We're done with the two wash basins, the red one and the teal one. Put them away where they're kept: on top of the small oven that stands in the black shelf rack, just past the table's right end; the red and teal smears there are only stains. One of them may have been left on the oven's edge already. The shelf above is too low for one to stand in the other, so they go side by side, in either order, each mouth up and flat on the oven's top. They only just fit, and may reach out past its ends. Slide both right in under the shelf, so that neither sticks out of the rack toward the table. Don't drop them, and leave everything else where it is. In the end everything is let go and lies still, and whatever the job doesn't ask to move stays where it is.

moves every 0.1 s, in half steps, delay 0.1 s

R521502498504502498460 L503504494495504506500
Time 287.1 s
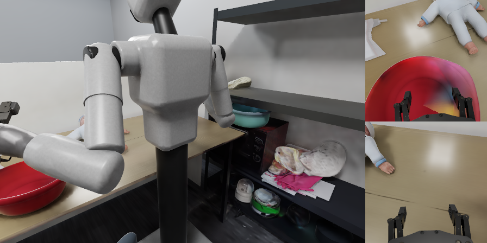C520 R472583569432559543556504583072e552573472 L361584408473556578595500533073e457555338

R545504495511502497460 L505508486486508512500
R586510490519504491460 L512514473475516521500e508446456
R616514487525508488460 L514516464469524528500e509430446
R632520484526510483472 L522526458463530526500
R639522482526510481490 L520524458461530527500
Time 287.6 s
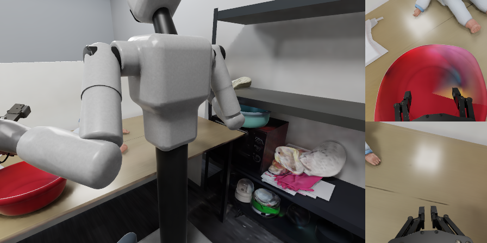C520 R493584567438554557558484580000e560569457 L364589401473567569596525513073e458545331

R641520480526510481500 L520520458464532527500
R641520480525512479500 L520520458464534524500e501430463
R642520482525512476500 L518522457463536523500e493426463
R641520480524512474500 L524524457463538520500
R644522480520514472500e531442434 L521522457465540517500
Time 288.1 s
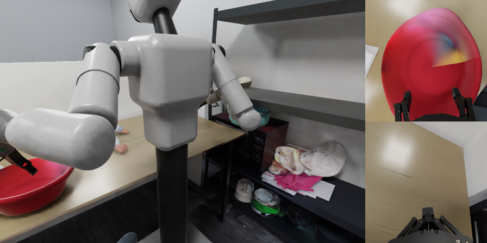C520 R528587564453547575558452566000e566560435 L368594389475582552585544471073e459532324

R641520480520514472500e535438445 L518520460465542514500
R639522479519512468500 L517520458464542513500
R641524478517514470500 L520520458465542511500e496486496
R638526480517514470500 L518520462472540507500e499498499
R638530480513514468500e526460483 L513516468476536505500
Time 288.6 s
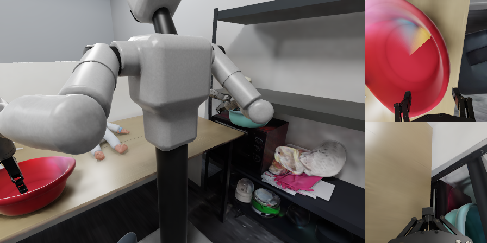C520 R563591560475540588548426548000e570549424 L373600379482593533560537429073e457525322

R635534481513514468500e534460493 L507512474483526503500
R629542478510512466500 L508508483489518500500
R628550479507512469500 L504504490494508500500e502510504
R630546484507514469500 Le506518505
R627548487507514469500e522500526
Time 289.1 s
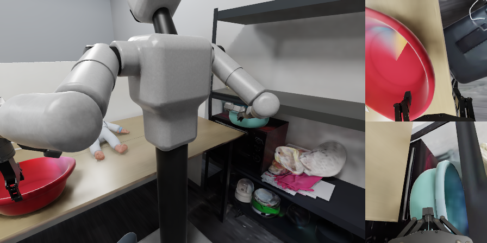C520 R597601555497535594528410534000e575545424 L374602375485595526549530418073e456525321

R624548487507514469500e525502534
R611550486502512469500
R600546486500512473500
R571532494501508482500
R551522495500506489500
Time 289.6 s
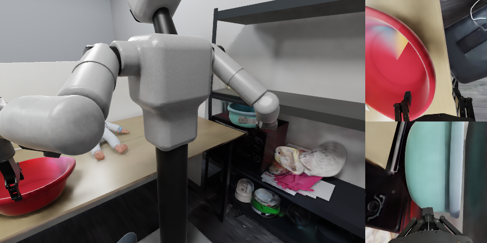C520 R624611552515530594507405529000e578547431 L374602375485595527549531418073e457526322

R523510499
R506504500
hold
hold
R498504523503500500500 L496522504
R496506543506500500500 L492542509
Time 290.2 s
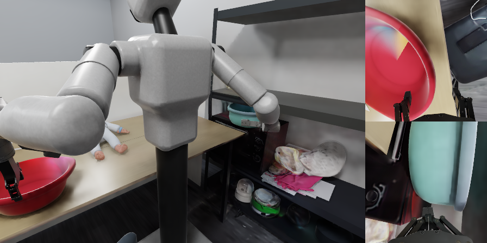C520 R627612553518529594505404528000e579549436 L374603374484595526549530418073e456527322

R493506564506498500500 L489558515
R494508571506498500500 L488566516
R493504572 L491560516
R491504568 L491550516
R489500568 L493526510
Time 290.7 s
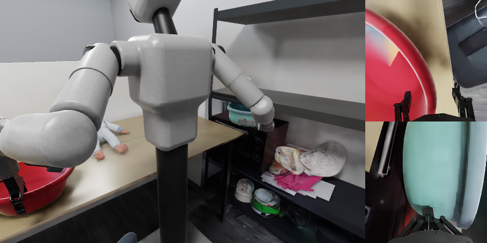C520 R626614570517525595504403525000e580554448 L371618377485595526549530418073e452532323

R490498567 L499506504
R490498567 L499500501499500501460
R491498568 L499500501499500501460
R490498567 L502498504500500500460
R490498567 L500498503500500500460
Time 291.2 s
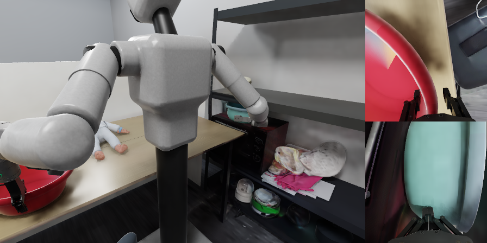C520 R624614586517525595504403525000e580556462 L371619378485595526549530418029e451534324

R490498567 L499500501500500500471
R491498568 L500500500500500500482
R491500568 L500500500500500500482
R490498567 L500500500500500500482
R490496567
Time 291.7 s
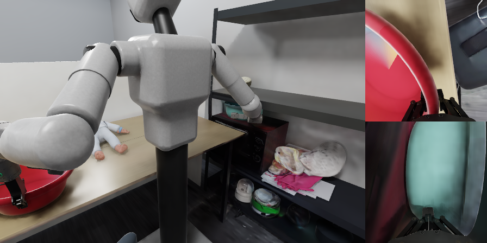C520 R622614603517526595504403525000e578556479 L371619378484595526549530418019e451534324

R491496568
R492496558 L501486499
R492496550 L501472499
R495500526 L499456499
R498496511 L496442502
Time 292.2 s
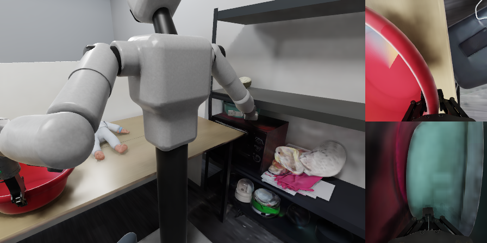C520 R621614615517525595504403525000e574555491 L371614378485595526550530418019e451532323

R495498482 L496450502
R491498462 L496462502
R490502428 L497480500
R488498407497500500500 L497492500e497486494
R487498384 Le496488496
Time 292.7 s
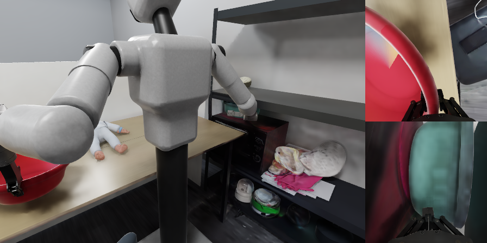C520 R618613604517525595505403525000e577557476 L371607378485595526549530418019e452529322

R485494375496500499500 L499496501
R485496369e512478364 L497496503
R484492370e505470371 L497496503
R479494369496498499500 L497496503
R479492369494498500500
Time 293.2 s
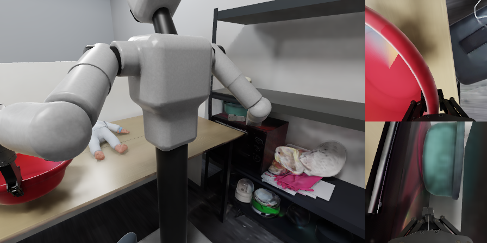C520 R612612572516528595505404527000e579552444 L371607378485595526549530418019e451528322

R462468388487490502530
R441450407479482502530
R434434439479478499522
R437438456477476498505
R454450473483480498500e527424476
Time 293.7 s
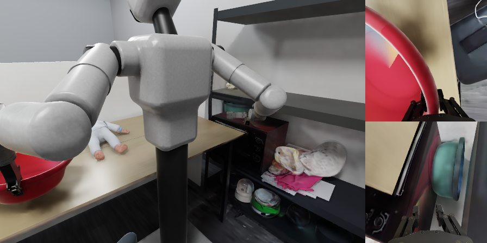C520 R597601552501543590502410543030e580538423 L371606378485595526549530418019e451528322

R471464481489488498500e522442488
R485486489493494499500
R498494496
hold
hold
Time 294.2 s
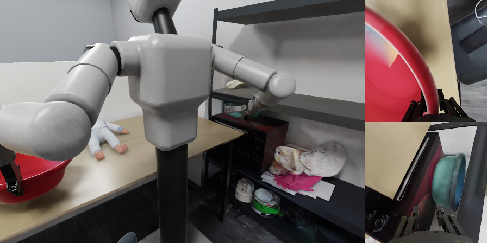C520 R593596550497547588499412547030e583529420 L371606378485595526549530418019e451528322

hold
L506498520503508503490
L511494538509516505490
L526490575516528506490
L529486601522536509490
L533482623526542507490
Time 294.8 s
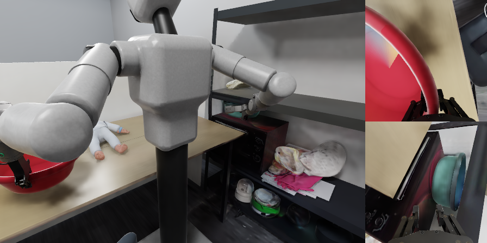C520 R593596549497548588499412548030e583528420 L374604392485591539531542414019e450530322

L532482625526542507490
L529480628526542505490e451540515
L529482628526542502490
R480494506496492499540 L523480631527540500490
R461488513490484499540 L526482628525540499490
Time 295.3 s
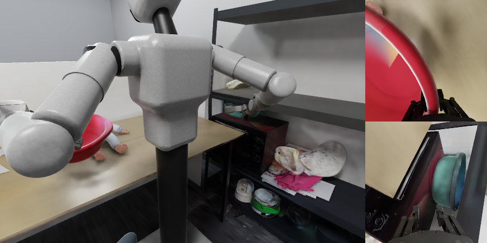C520 R592597550495549587498413549043e584528422 L382599425501579562498562421019e437537327

R427472525484470496529 L526484628524538498490
R405464532480458495511e534488543 L526484628523538496490
R390458537477452492500e536498558 L533486620513534498490
R388454544478454491500 L540488616506530500490
R381452543480450489500 L552492603499526501490
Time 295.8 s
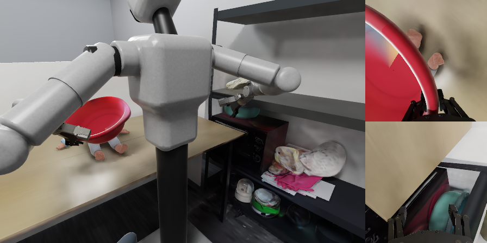C520 R569589557470566569474425561072e592524435 L391595457524568569477573436019e412543339

R385456536480450487500e538500609 L556494590490520505490
R385462524482450484500e526510611 L565496582482516508490
R379458522487450485500 L574492582479514511490
R380466500487450485500 L572488575482514511490
R381472488488448483500e502490613 L566486570486512509490
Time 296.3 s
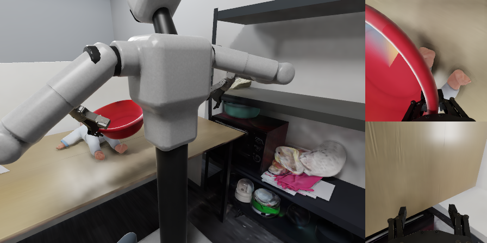C520 R539580561456582537438442554072e600520463 L406596475527581552464559428019e397550361

R381482466489448482500e493492602 L562490566486510509490e470522606
R375482455494448483500 L562494566483512509490e468508614
R380492435495450485500 L559496563481512512490
R385496427497452486500 L563494564482512513490
R391498421497452486500 L547496549486510512490
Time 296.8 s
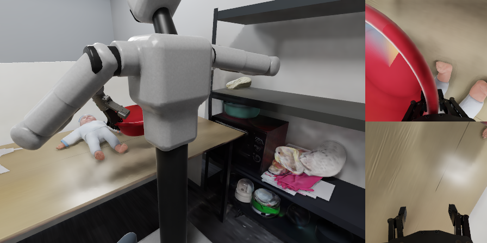C520 R509577547459590511413457523072e596514489 L422595491523590536454543422019e390553386

R392500419498452487500 L528498537490508510490
R404500427500458489500 L512500519495504506490e476458543
R415500435500462489500 L502498507e478462518
R437500453501472493500 L493500502
R456500468501482496500 L496500502
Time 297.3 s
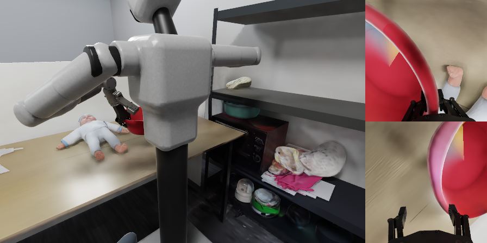C520 R486577530467594497406467491072e586505510 L426595495521593531450538422019e383543400

R480500484500492497500 Le489480503
R494500495 Le489480503
L494500500
hold
hold
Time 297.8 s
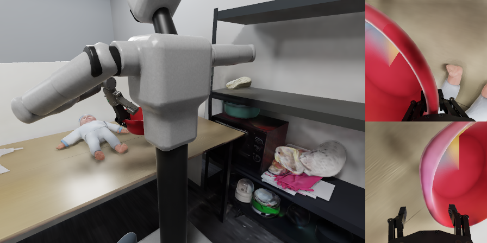C520 R484577528468595496406468488072e582503514 L426595495520593531449537422019e382541400

hold
hold
hold
R493518496
R487536493
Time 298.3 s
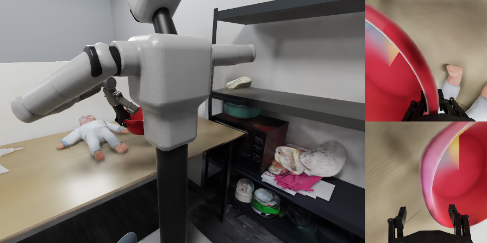C520 R483578528467594497406467488072e581503515 L426595495520593531449537422019e381541400

R485554486
R484564485
R487558485
R490548488498498496500
R495526493500500497460e477486516
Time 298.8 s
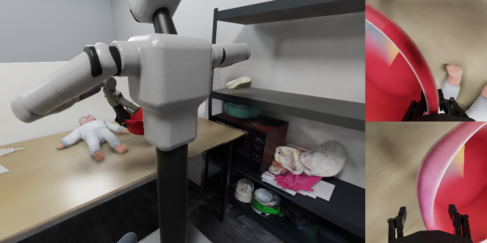C520 R479591526468595497406468488072e576501520 L426595496520593531449537422019e381541400

R501510496499500499460e490488507
R499498501500498500460
R499498501500498500460
R497500500500500500472
R502502504501502499488 L496502499
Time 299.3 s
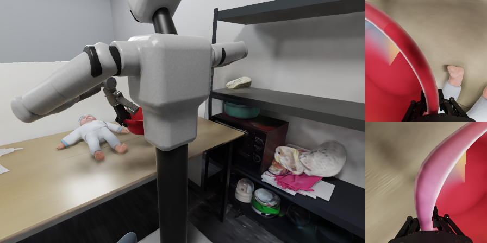C520 R479592525468595496406468487013e573499522 L426595496521593532449538422019e381541400

R502500504501502499488 L497502497
R502500504500500500488 L497502497
R502500504
R502500504
R502500504
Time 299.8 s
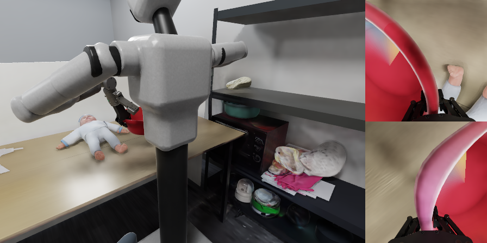C520 R479592525469595495406468487013e573499522 L426595496521593532449538422019e381541400

R502500504
R502500504
R502500504 L497502497
R502500504 L497502497
R502500504 L496502499
R500500506 L496502499
R500500506 L497502497
R502500504 L497502497
R502500504 L496502499
R500500506 L496502499
R500500506 L497502497500500500536
R500500506 L497502497500500500536
L499502499500500500529
R497498494 L504500501500500500510
R497498494 L504500501
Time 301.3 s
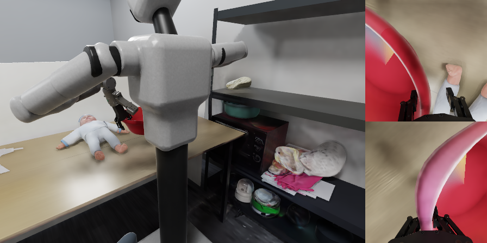C520 R479593526469595496406469488013e573499522 L425595495520593531449537422053e381541400

R497498494
R497500497
hold
L500484497503500497500
L498468493508500494500
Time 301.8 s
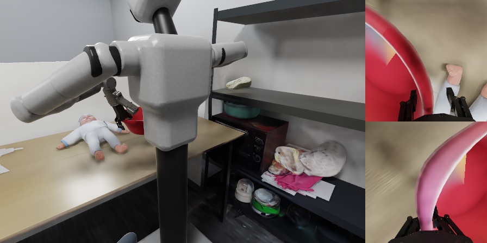C520 R479592525469595496406468488013e573499522 L426594495521592532450538422053e381539398

L490450490512500492500
L487440485514500491500e474450451
L488448489512500492500e474446460
L484462491508500500500
L494482495
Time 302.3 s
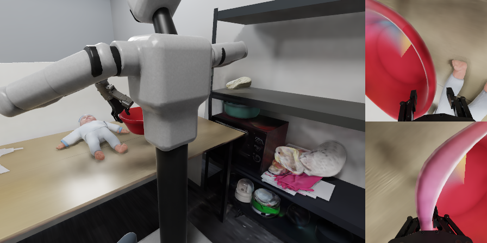C520 R479592525469595496406468487013e573499522 L424582493527587541453549427053e377533391

L499492499
L500496500
L499496501
L499496501
L499496501
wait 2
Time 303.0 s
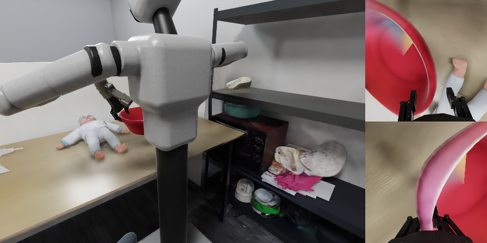C520 R479592525469595496406468488013e576501519 L424581492527587542453550427053e377532389

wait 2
R520502508501510499490
R539504514501518499490
R573508527501532501490
R598510539501544501490
R611514542500554500490
R611514542501556501490
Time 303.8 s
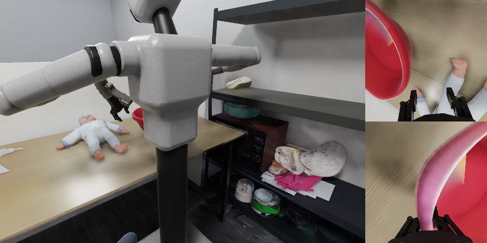C520 R499595533470595507406469517013e589509503 L424581492527587542453550427053e377532389

R613514537501556501490
R614514530500556500490e539550378
R618514522500554500490e526544380
R615512520501556501490
R622514515501556499490
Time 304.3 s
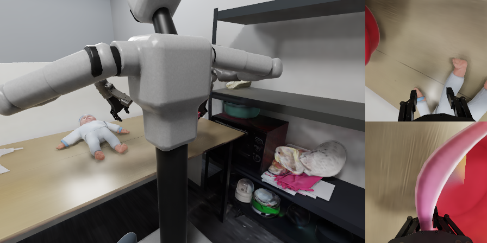C520 R529599541477595521426469560013e600519474 L424581492527587542453550427053e377532389

R625514509500556500490
R625512504500556500490
R623510497500556500490e487524411
R621508481500556500490e479524407
R616504471500556500490
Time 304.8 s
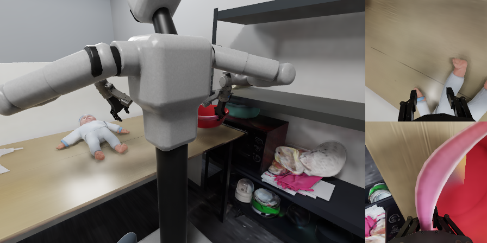C520 R560603540490595529465469588013e598522450 L424581492527587542453550427053e377532389

R617502459501556499490
R620500447501556499490
R618500452500556500490
R617498464500554500490e471518452
R607498487500550500490e484524485
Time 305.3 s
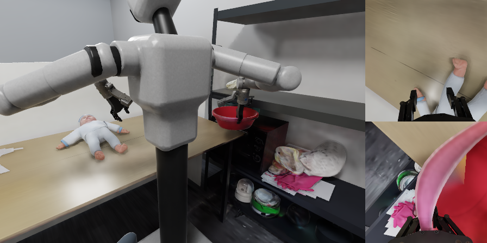C520 R590603529506595530511470595013e593524434 L424581492527587542453550427053e377532389

R597498508501548499490
R587496529501542499490
R581496542501540501490
R570498545501534501490
R560500542500528500490e522492553
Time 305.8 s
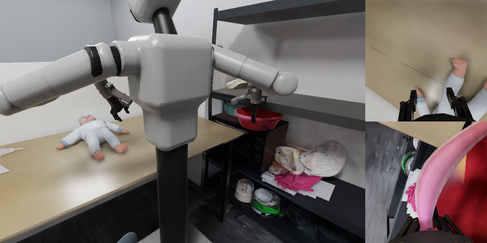C520 R613603535517595526546469583013e593529439 L424581492527587542453550427053e377532389

R538508530500518500490e518484539
R527516514500508497490
R513522504
R507522507
R500512506
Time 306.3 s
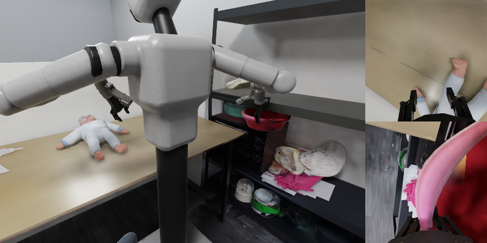C520 R620607540519595524553469579013e596528446 L424581492527587542453550427053e377532389

R500504503e503492503
Re504490501
hold
hold
hold
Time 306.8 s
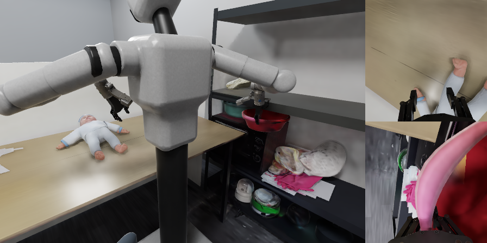C520 R619608540519595524553469579013e596528446 L424581492527587542453550427053e377532389

hold
R500500500500500500538
R500500500500500500538
R500500500500500500530
R500500500500500500510
hold
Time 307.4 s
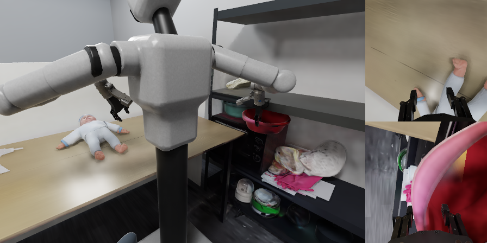C520 R620608540519595524553469579049e596528444 L424581492527587542453550427053e377532389

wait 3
R495480493506500497500
R490460488514500494500
R479450470524502486500
R467448456532506480500
R451478447533510479481
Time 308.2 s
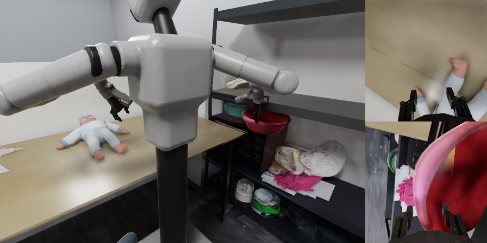C520 R616598536530587539551451571049e589529432 L424581492527587542453550427053e377532389

R441508443530512479481
R446530461526508483460
R462538482524506486467
R477544492522504488482
R483546498519502488500e470520488
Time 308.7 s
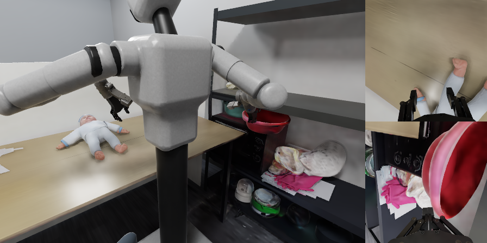C520 R609602528549566557542425551000e572537414 L424581492527587542453550427053e377532389

R489554500521504486500e480522501
R492556503522504482500
R501552531516512485500
R514544562512518492500e510574572
R525522585510516495500e532560589
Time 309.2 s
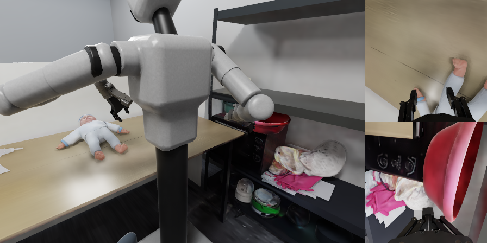C520 R611612534563548561534412534000e566547419 L424581492527587542453550427053e377532389

R534512581504514496500
R539504569504508498500
R543502556
R550500546
R548498545
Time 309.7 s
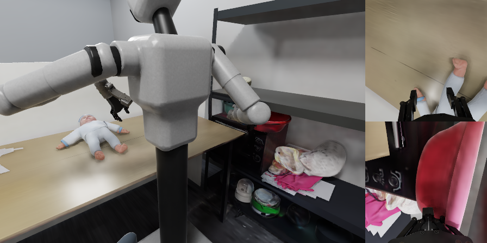C520 R622614550568545558534411530000e572556436 L424581492527587542453550427053e377532389

R550498546
R550498546
R550498546
R548498545
R543498539
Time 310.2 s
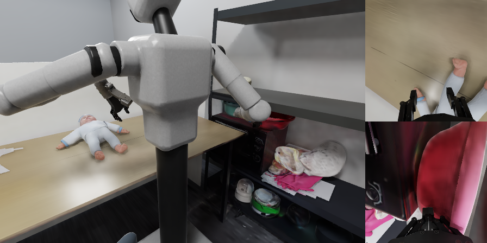C520 R635614561568545558534411530000e577556446 L424581492527587542453550427053e377532389

R535498533
R518500519
R505500507
R482498487500502503500
R464494472
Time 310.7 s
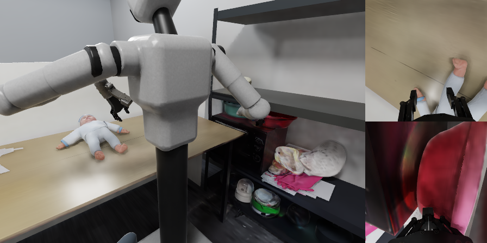C520 R638614564568545558534411529000e578556449 L424581492527587542453550427053e377532389

R431492445497500503500
R409490424496498504500
R395474422490490510530
R392458428486484515530
R406438446485476516522
